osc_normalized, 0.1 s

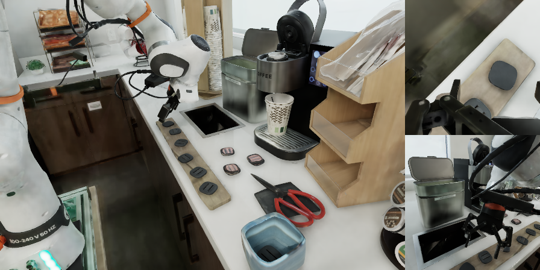R 423 333 74, -26 52 -81, 77 62 16, 84. Camera 206 -551 478, 32 81 -49, 91 -42 -9

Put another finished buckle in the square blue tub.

[0.005, -0.039, -0.012, -0.112, -0.088, 0.112, -0.99]
